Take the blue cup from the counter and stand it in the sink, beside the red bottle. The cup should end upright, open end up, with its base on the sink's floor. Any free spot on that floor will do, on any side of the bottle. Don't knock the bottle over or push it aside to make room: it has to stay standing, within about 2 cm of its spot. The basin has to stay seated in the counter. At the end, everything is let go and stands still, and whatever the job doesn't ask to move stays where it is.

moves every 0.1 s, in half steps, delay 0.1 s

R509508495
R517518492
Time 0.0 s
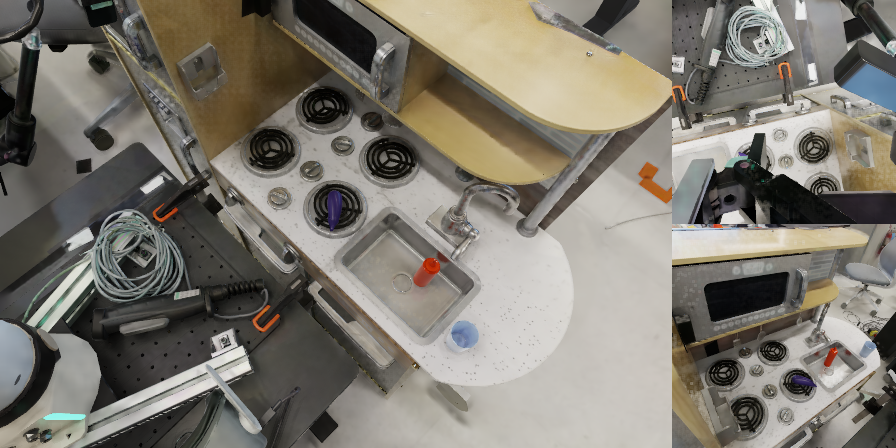C564 R441578353479598498447490584088e381513260

R537536483
R554552476
R576572463501498496500
R592584455
R607598447501498494500
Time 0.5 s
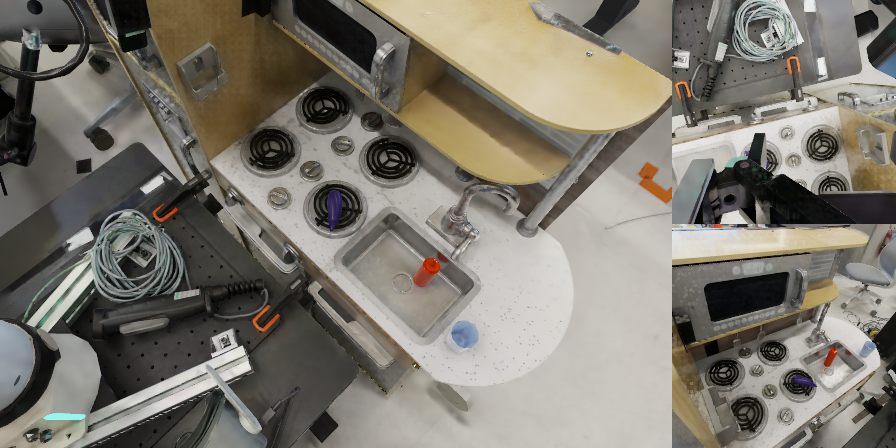C564 R450587349479598498447490584088e384512262

R616608443501498492500
R622614439501496492500
R625616438501496492500
R627616438501496492500
R627614438501496492500
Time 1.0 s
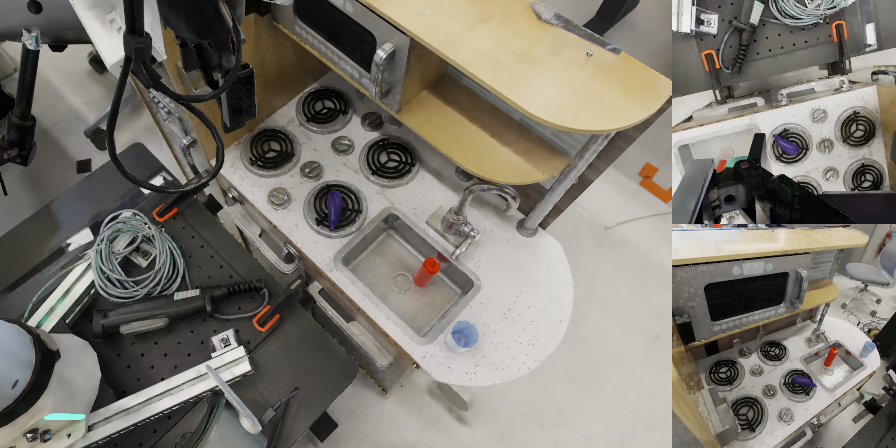C564 R472607339483599499447492585088e391510268

R629614438499496492500
R629612438499496492500
R629612438500496490500
R631614439500496490500
R633612439500494490500
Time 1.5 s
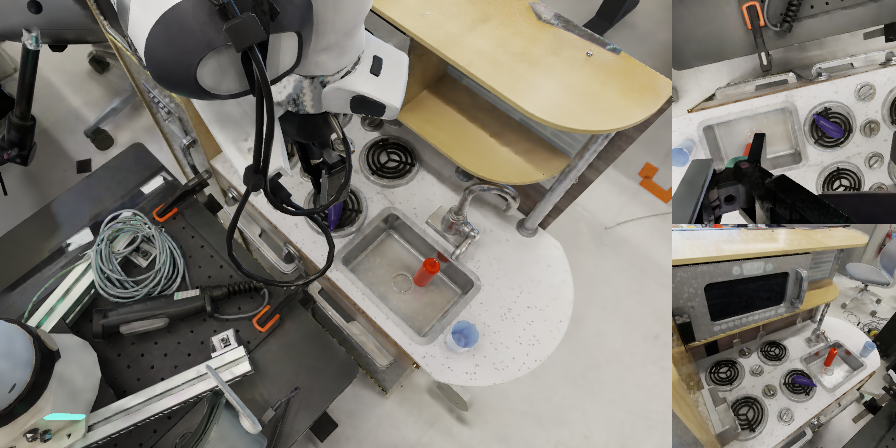C564 R495628328489599500447494585088e407510277

R634612439497494491500
R638612442497496491500
R640614444499496492500
R640618446499496494500
R639620448501496494500
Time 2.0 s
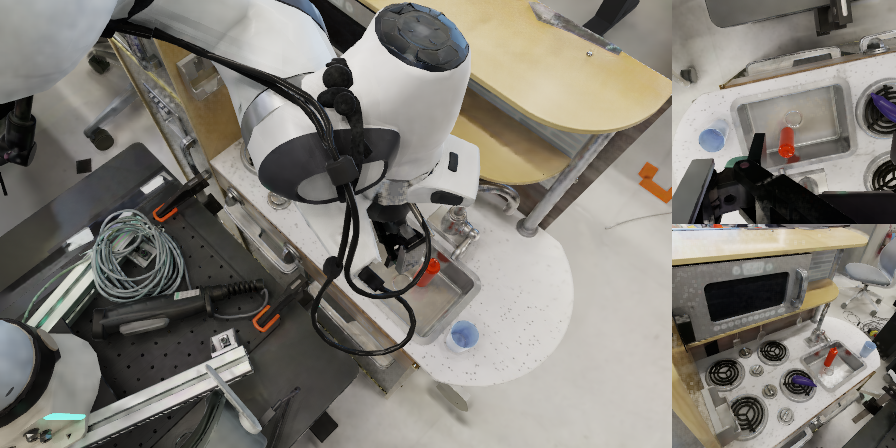C564 R517649316494600499446498584088e428516287

R639624448501496494500
R637626450501496494500
R635630451501498494500
R632634455501498494500
R621630463503498494500
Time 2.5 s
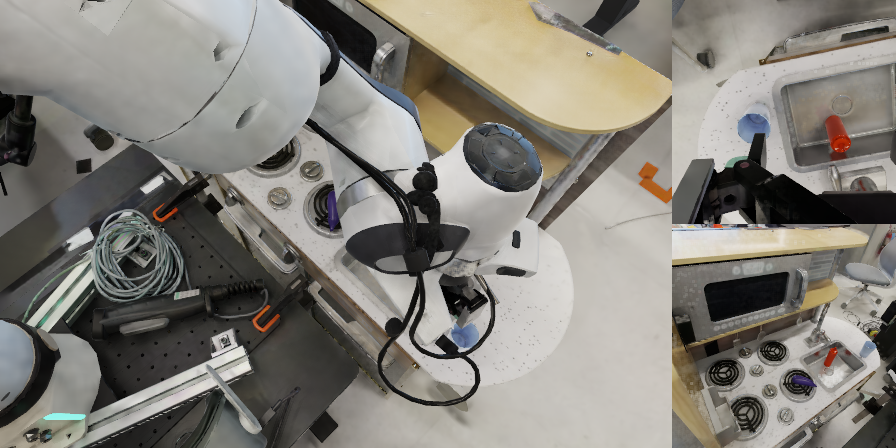C564 R539671305498600498446500584088e451530294

R612626468503496494500
R597610476503496496500
R584596482
R566574492
R553556498505498497500
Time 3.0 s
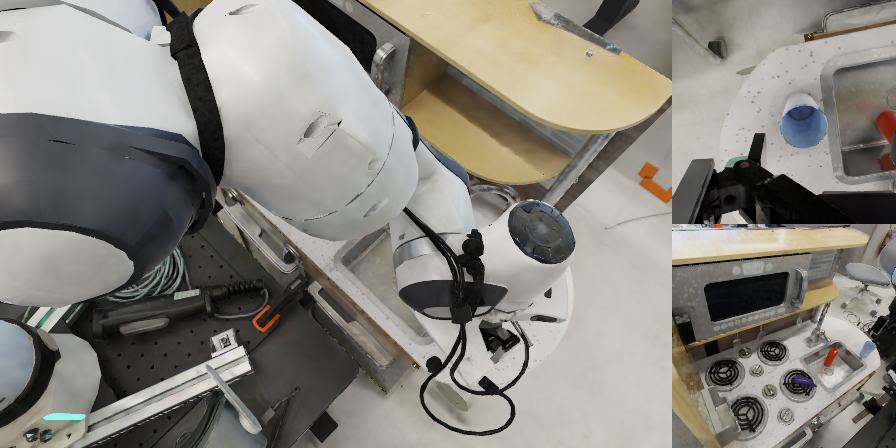C564 R553692298498600497445501583088e466546295

R538532502505498497500
R528516504505498497500
R519504505505498497500
R513498506
R509498505
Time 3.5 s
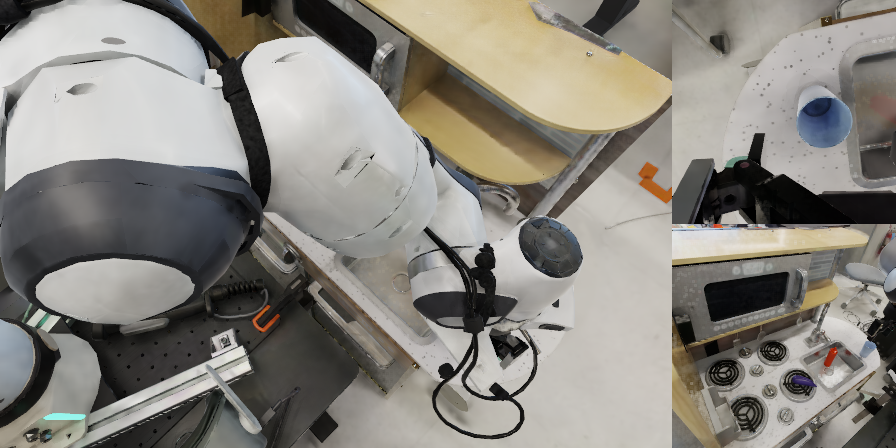C564 R557696298499600498445502583088e470553295

R508498503
R506500501
R504500501
hold
hold
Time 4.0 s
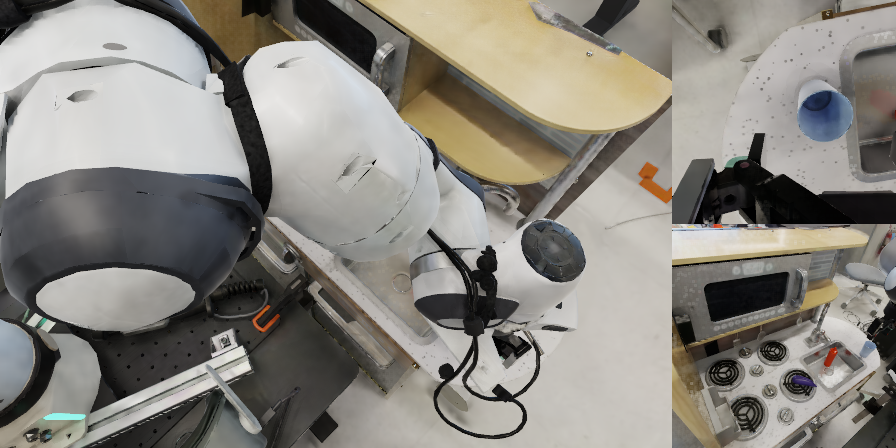C564 R558696298500600500444500583088e471553294

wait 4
R496516501
R491532505
R491550507
R491560505
R495558503
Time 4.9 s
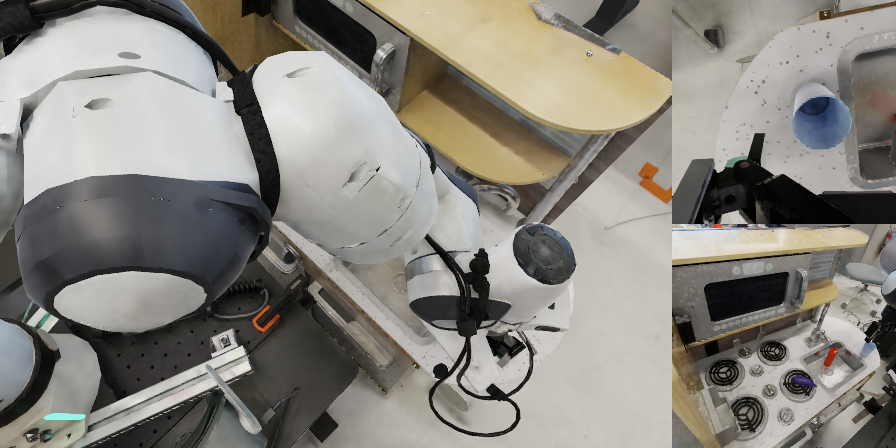C564 R556701299500600500444500583088e472556294

R500546502
R504536501
R506528501
R506522501
R506520501
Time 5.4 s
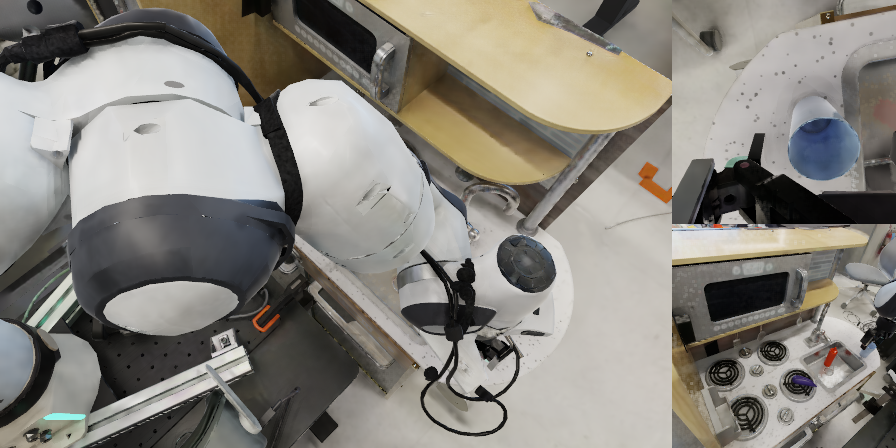C564 R556709299500600499444501583088e474561295

R504518501
R504516501
R504516501
R502514500
R502510500
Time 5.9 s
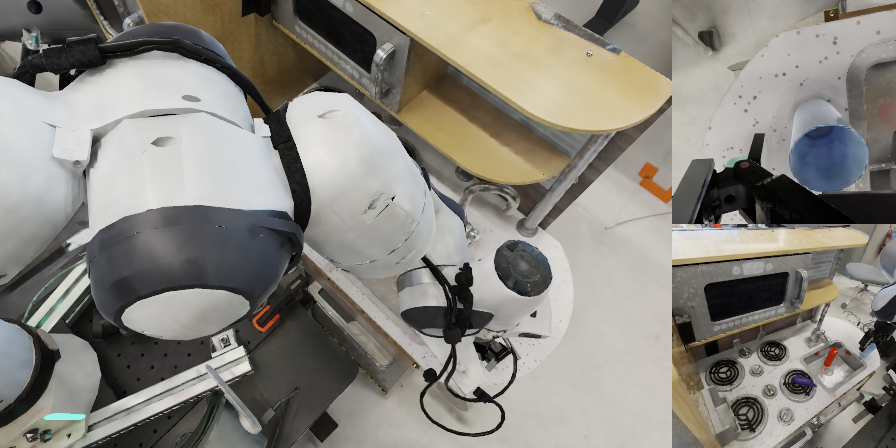C564 R556712299500600499444501583088e475563295

R502506500
hold
hold
hold
R500500500502500500460
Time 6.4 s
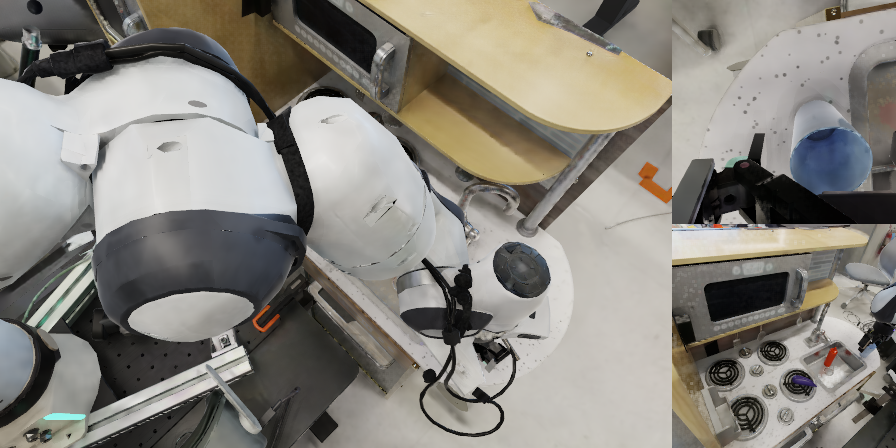C564 R556713299500600499444501583088e475564295

R500500500502500500460
R500500500500500502460
R500500500500500500460
R500500500500500502460
R498500500500500502460
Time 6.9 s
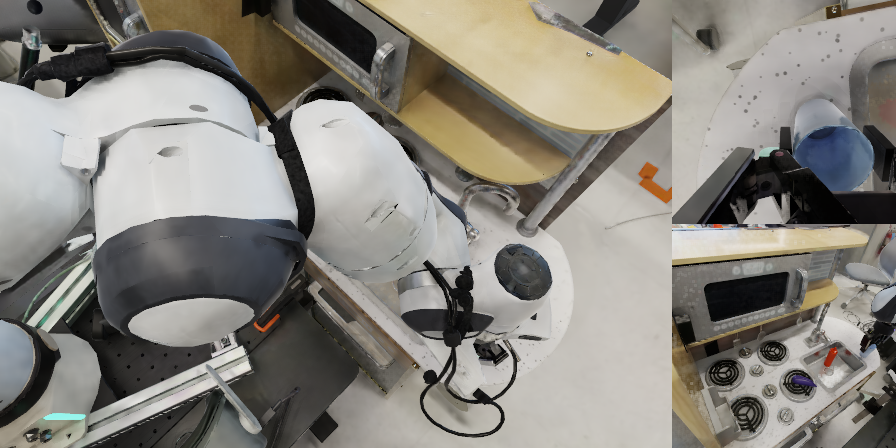C564 R557713299500600500444500583048e475564294

R498500500500500502460
R496500499500500502460
R496500499500500502460
hold
hold
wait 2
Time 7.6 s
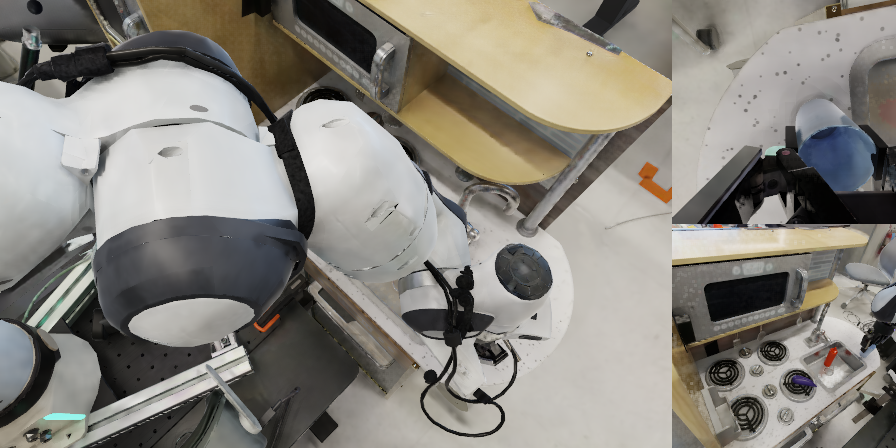C564 R557713300500600500444500583048e476564294

hold
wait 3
R500484500
R500468500
R495438503
R493408507
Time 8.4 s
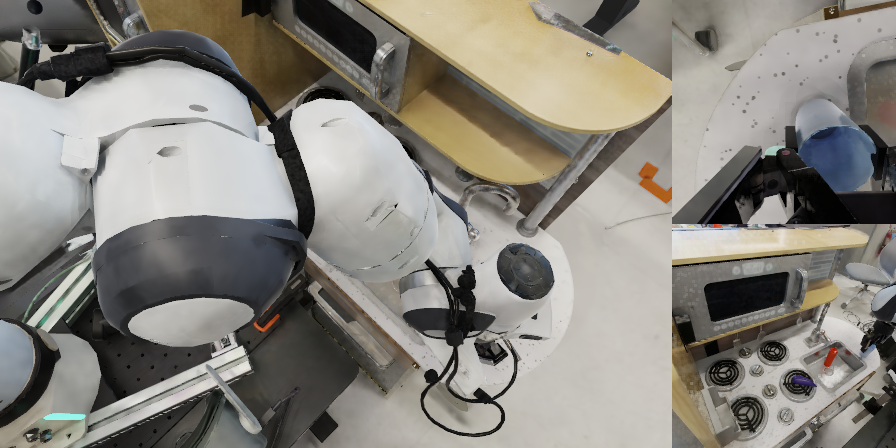C564 R557711300499600500444499583048e475562295

R474400526
R453402544
R432426561
R421450569
R419468567496504499490
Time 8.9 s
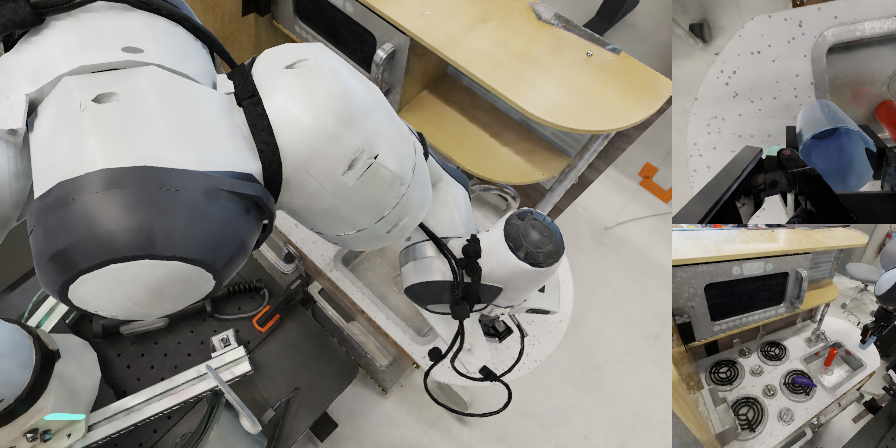C564 R553699309499600502443498582047e470554297

R424478563494506497490
R430480560495506495490
R437480557497506493490
R438482560497506493490
R440482562497506493490
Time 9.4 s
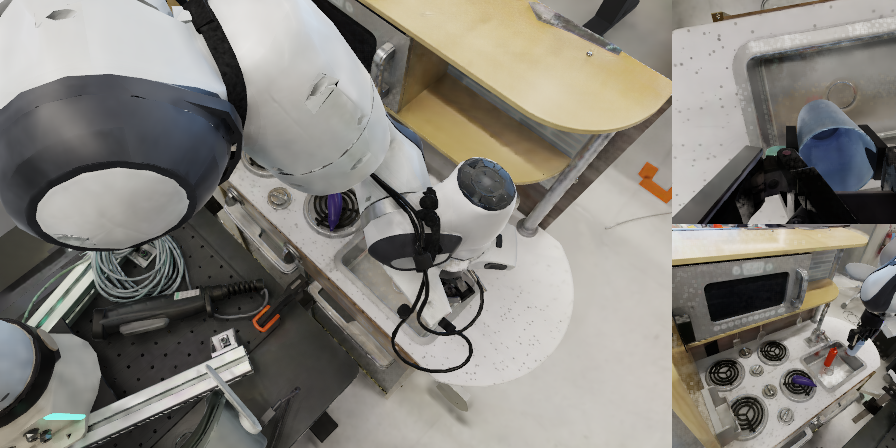C564 R540699323496600501443497582047e465549305

R442482562497506491490
R444498560499506492490
R445512558499506492490
R460512540499506494490
R474534526499506494490
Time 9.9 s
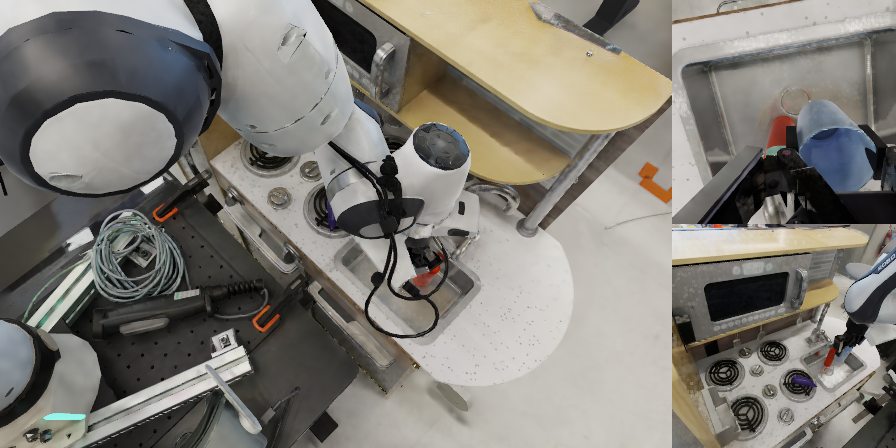C564 R529701336497600500443498582047e461549311

R487558516499506492490
R495560509501506492490
R501576506501506492490
R509582509501506492490
R515582510503506492490
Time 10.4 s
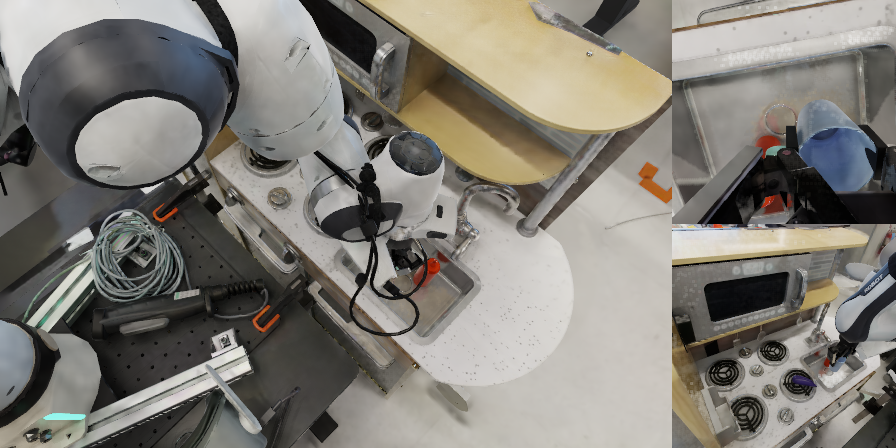C564 R525712336497600498443499582047e463555314

R519562511503506492490
R519554511503506494490
R521544511503506494490
R518540513503506492490
R516536513503506492490
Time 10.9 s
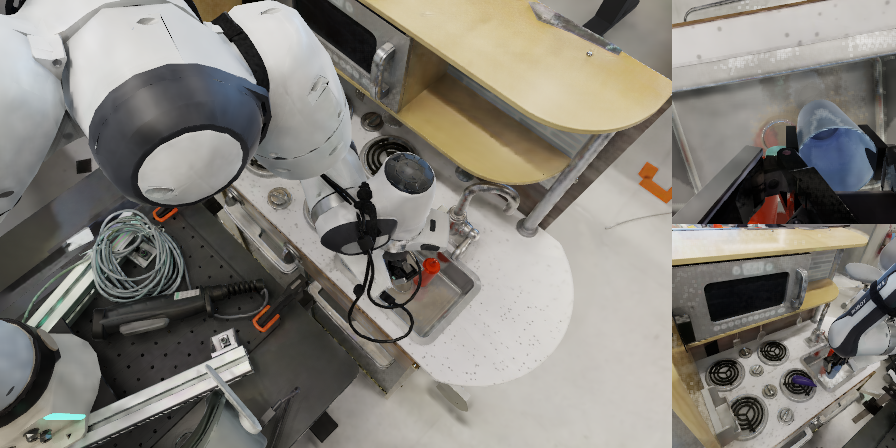C564 R526722336497600498443500582047e466563316

R514526512505506493490
R514522512505506493490
R515518510505506495490
R515518510503506494490
R515516510503504494490
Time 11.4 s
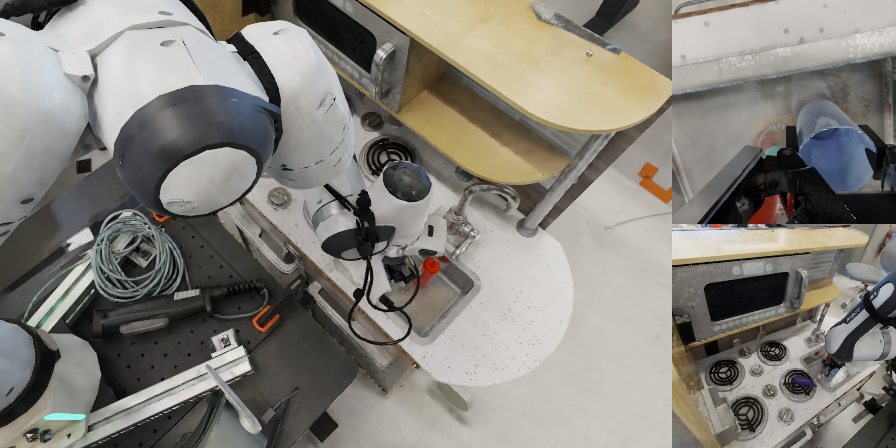C564 R526727337497600498443500582047e468568316

R513514510503504494490
R511512510503504494490
R511510510503504494490
R511506510503504492490
R513504508503504492490
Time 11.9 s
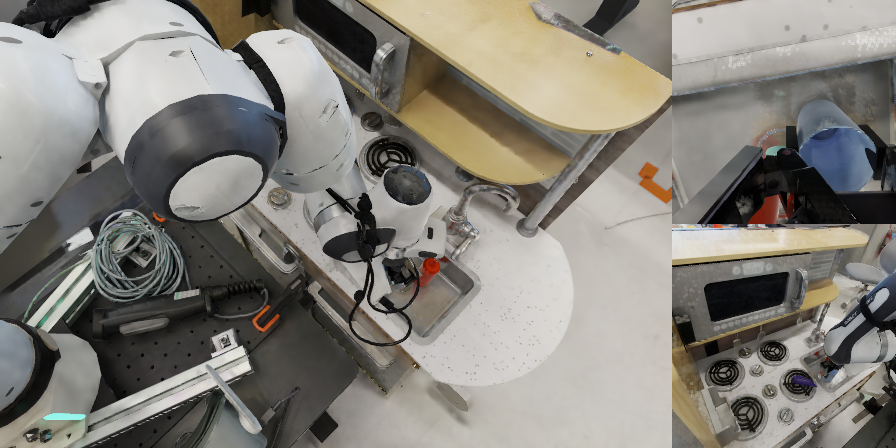C564 R526730337497600498443500582047e468570317

R511502508503506492490
R511500508503506494490
R511498508503506494490
R511500508503506494490
R509500507503504494490
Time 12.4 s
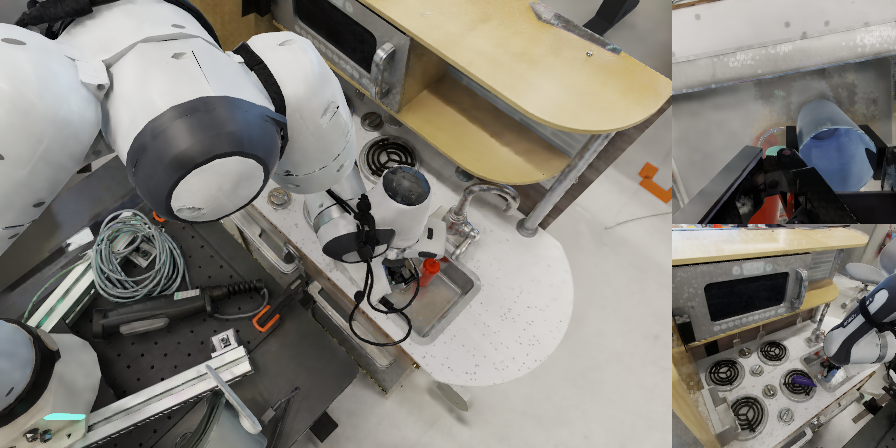C564 R527730337498600499444500583047e469571317

R505500505
hold
hold
hold
hold
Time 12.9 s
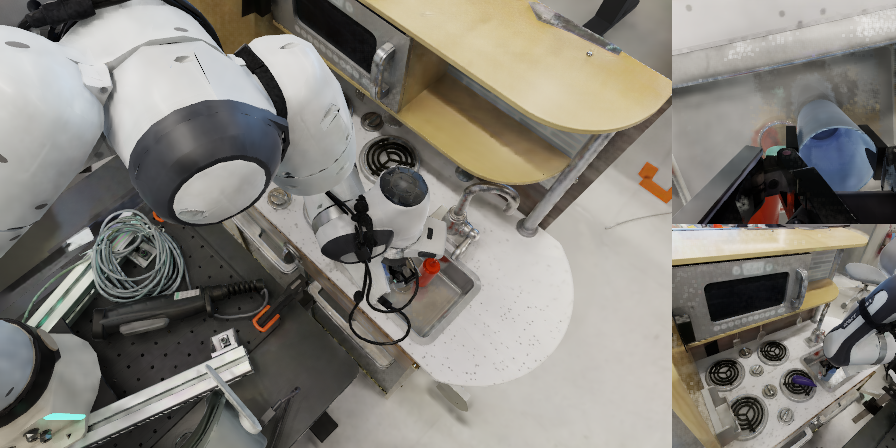C564 R528730338500600500445500584047e469571316

R498498500500498500515
R498498500500498500515
R498498498500498500515
R498498498500500502510
hold
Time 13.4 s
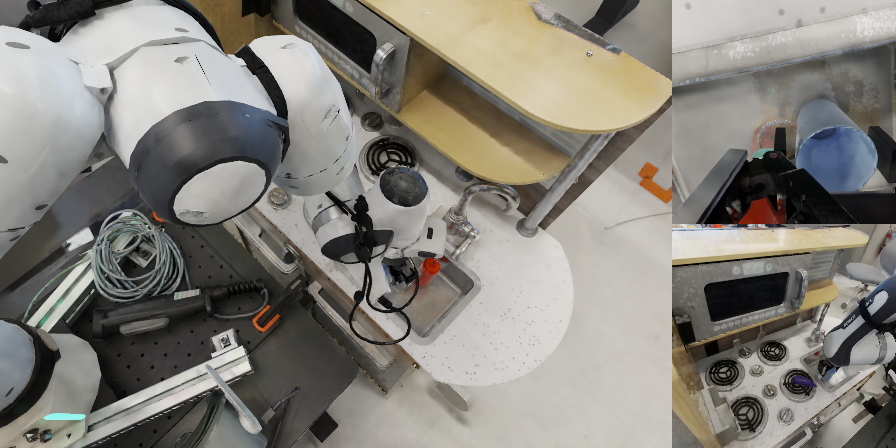C564 R528730338500600500445500583062e469571316

hold
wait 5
R498482500
R498466500
R498432500
R494402497
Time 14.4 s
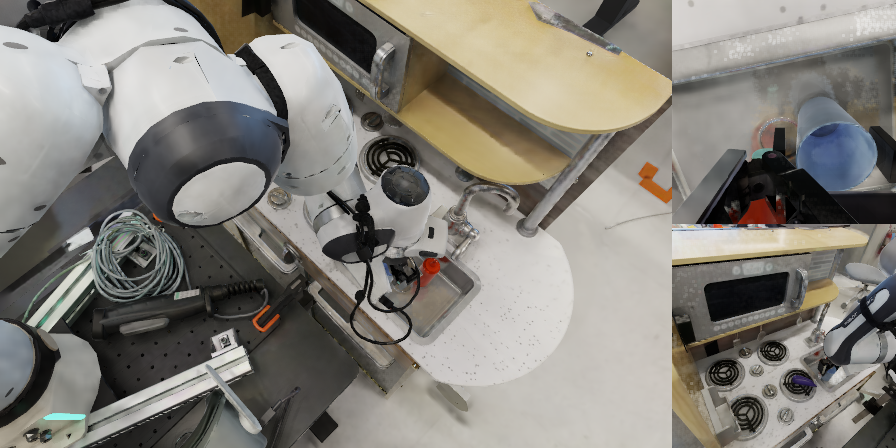C564 R529728339500600501445500583062e468568315

R491376495
R487362490
R484358485496500501526
R480362485496500501526
R478386487496500499524
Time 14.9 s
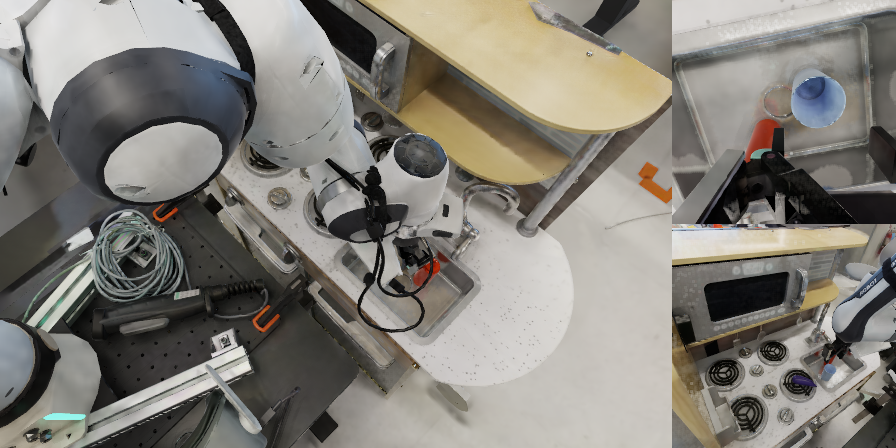C564 R530706339500600501445499583073e463554313

R477410489496500499514
R479444489
R481470489
R485486490
R489494490
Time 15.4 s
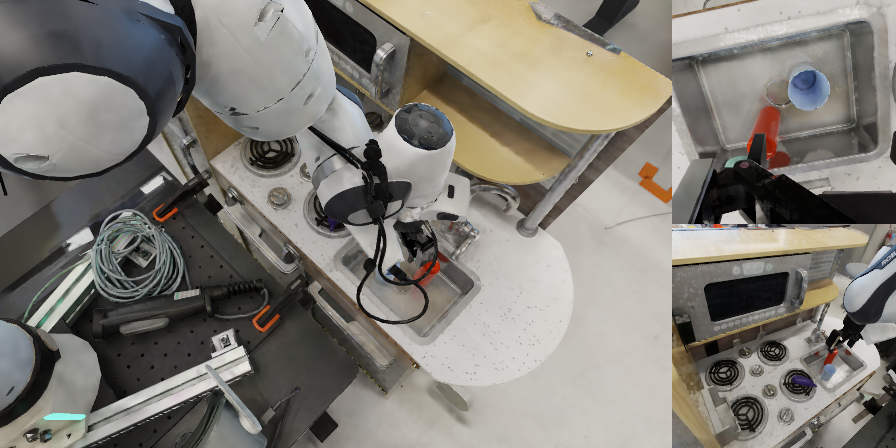C564 R529695339500600501445499583088e458544311

R493494493
R497494495
R496492497
R498494500
R498494500
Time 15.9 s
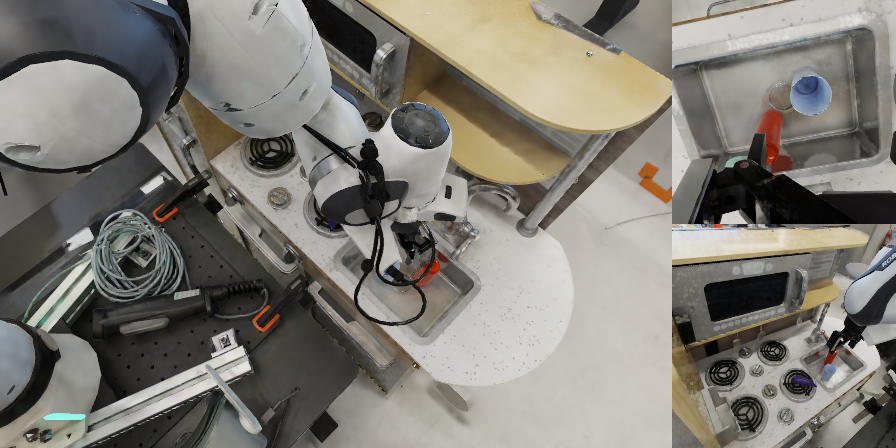C564 R528695338500600500445500583088e457543311

hold
hold
hold
hold
hold
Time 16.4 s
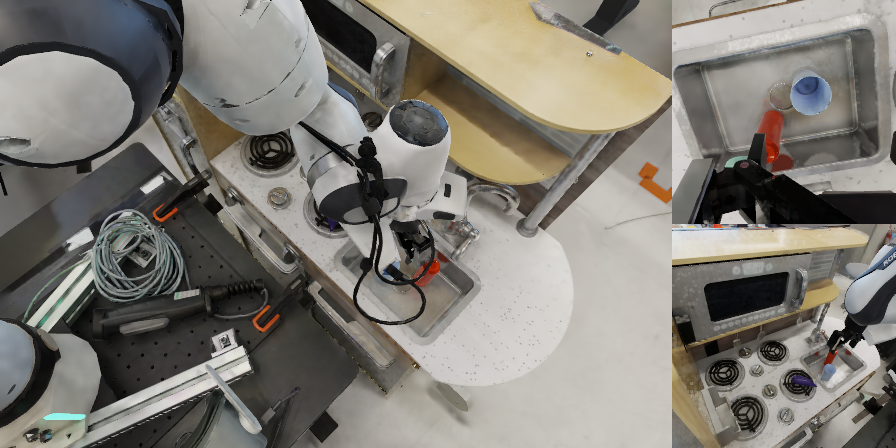C564 R528694338500600500445501583088e456543311

hold
hold
hold
hold
hold
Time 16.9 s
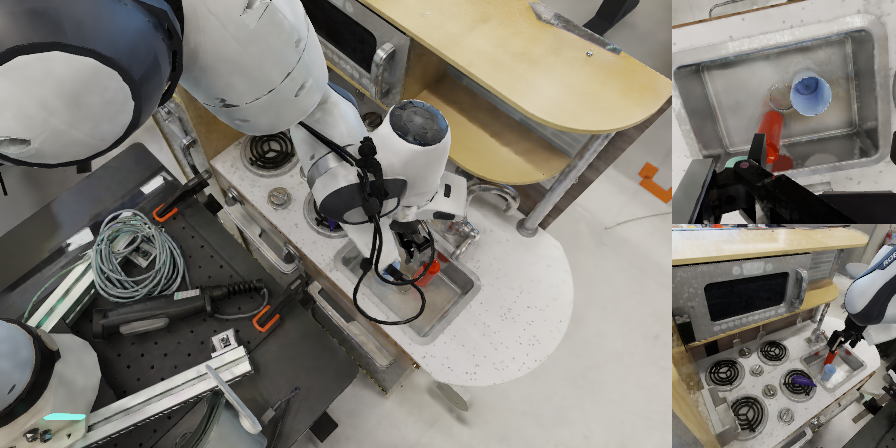C564 R528694338500600499445501583088e456543311

hold
hold
hold
hold
hold
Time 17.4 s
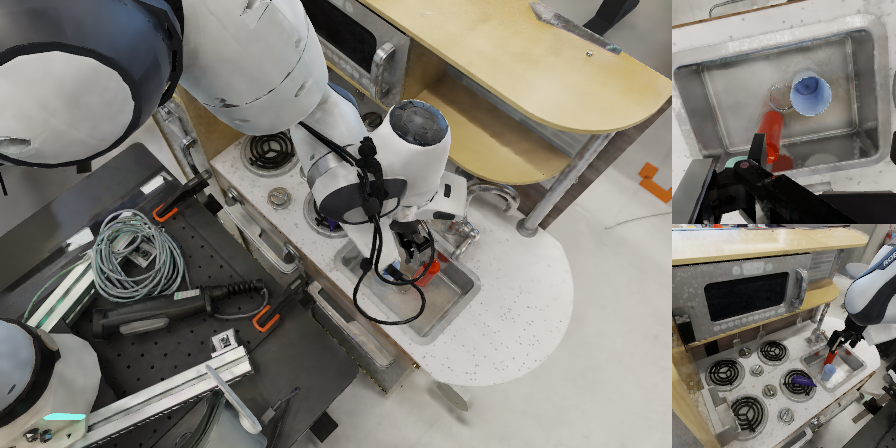C564 R528694338500600499445501583088e456543311

done
